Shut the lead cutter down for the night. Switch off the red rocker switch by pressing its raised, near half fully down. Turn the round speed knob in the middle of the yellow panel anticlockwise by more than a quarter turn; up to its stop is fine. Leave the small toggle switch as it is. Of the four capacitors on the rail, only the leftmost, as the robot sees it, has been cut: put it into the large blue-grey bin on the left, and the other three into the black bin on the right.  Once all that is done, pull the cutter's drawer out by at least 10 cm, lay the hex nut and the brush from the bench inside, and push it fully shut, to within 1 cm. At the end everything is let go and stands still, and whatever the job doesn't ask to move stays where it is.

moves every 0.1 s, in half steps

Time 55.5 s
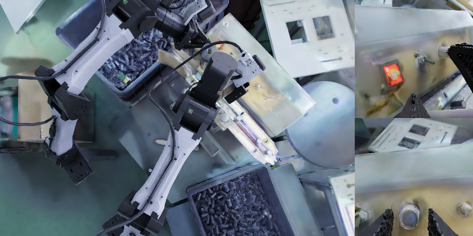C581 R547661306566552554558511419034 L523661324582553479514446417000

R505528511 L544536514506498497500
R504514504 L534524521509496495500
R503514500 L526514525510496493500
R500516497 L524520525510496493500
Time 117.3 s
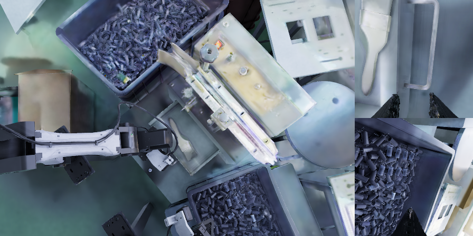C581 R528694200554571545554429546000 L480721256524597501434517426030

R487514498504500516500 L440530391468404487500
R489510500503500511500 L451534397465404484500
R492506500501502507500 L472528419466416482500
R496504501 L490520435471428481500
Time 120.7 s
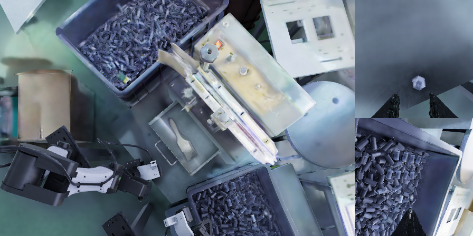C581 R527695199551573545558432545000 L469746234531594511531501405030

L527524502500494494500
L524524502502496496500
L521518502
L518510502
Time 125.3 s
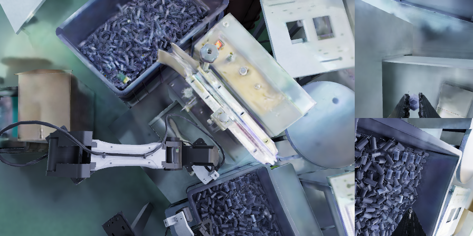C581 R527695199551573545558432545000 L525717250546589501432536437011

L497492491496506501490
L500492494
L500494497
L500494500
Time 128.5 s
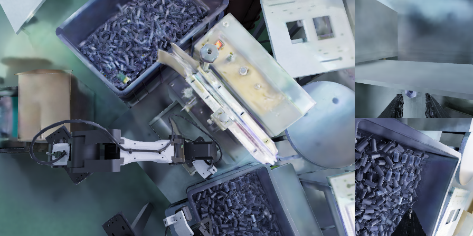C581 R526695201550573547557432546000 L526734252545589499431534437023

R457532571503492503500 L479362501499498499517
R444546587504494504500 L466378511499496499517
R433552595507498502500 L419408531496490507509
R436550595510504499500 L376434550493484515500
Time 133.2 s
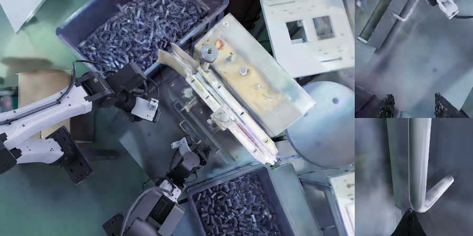C581 R533737255561562549549421537000 L473701285539591487469500405039

R526474542509492492500
R518478533507490493500
R511480529506490494500
R511480529506492494500
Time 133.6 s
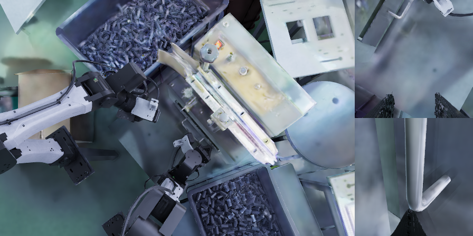C581 R534737257562561549549421537000 L473701285539591487469500405039

R511480529509492495500
R511478529509492495500
R493474513509492495500
R473470495509494495500
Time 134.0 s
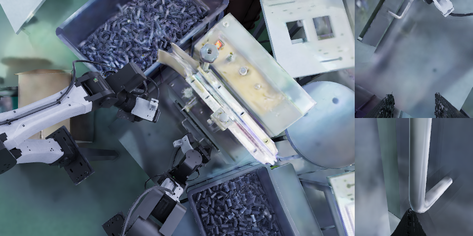C581 R534737257561562550548421538000 L473701285539591487469500405039

R443450469509494495540
R414434442507494496540
R407412434506496497525
R415402443506498497500
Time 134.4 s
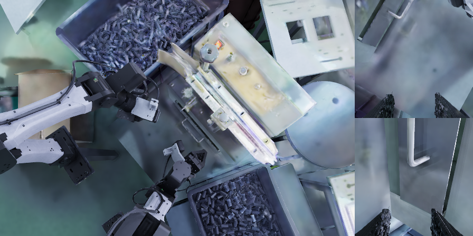C581 R525724251562556556544417535039 L473701285539591487469500405039

R435424449
R443464441490504507500
R454516444481506512500
R461546448478506515500
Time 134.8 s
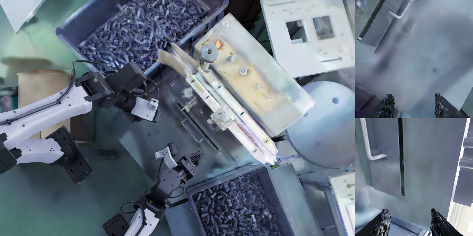C581 R520710249563550559540413530039 L473701285539591487469500405039

R468554455478504515500
R473546460481504512500
R477540464484504510500
R477534467487504510500
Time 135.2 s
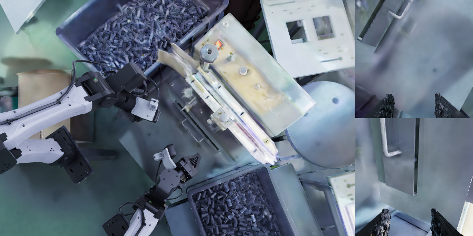C581 R519713247562554557543416533039 L473701285539591487469500405039

R481526474490502507500
R488514484496502504500
R496504493
hold
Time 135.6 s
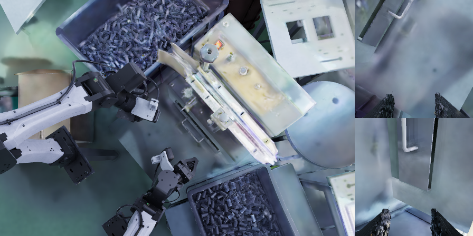C581 R516716243561558553546419536039 L473701285539591487469500405039

hold
hold
hold
hold
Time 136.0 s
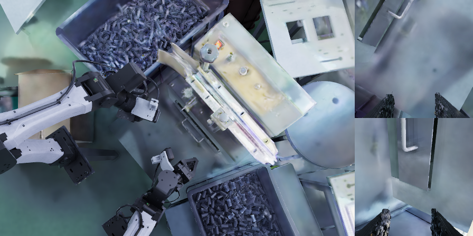C581 R516716243561558553546419536039 L473701285539591487469500405039

hold
hold
hold
hold
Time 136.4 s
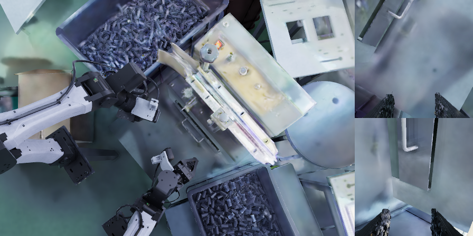C581 R516716243561558553546419536039 L473701285539591487469500405039

hold
hold
hold
hold
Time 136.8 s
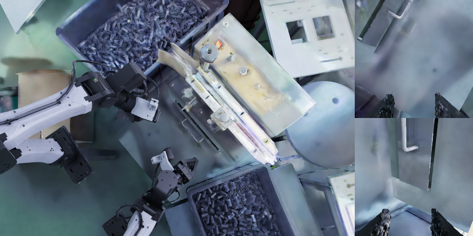C581 R516716243561558553546419536039 L473701285539591487469500405039

done
